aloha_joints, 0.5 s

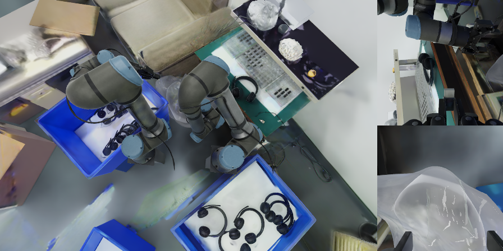R joints -39 -138 -147 29 87 189, 342 -56 -161, 15 13 -98, -67 74 0, 87. L joints -50 -108 -113 -111 46 -110, 439 201 141, -6 -93 -36, 2 36 -93, 13. Camera -88 -43 1135, 24 2 -97, 10 -99 0
[-0.879, -1.882, -1.969, -1.933, 0.799, -1.928, 0.15, -0.675, -2.417, -2.572, 0.500, 1.516, 3.292, 0.99]

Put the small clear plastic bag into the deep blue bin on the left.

[-0.879, -1.882, -1.969, -1.933, 0.799, -1.928, 0.00, -0.669, -2.502, -2.542, 0.557, 1.515, 3.302, 1.00]
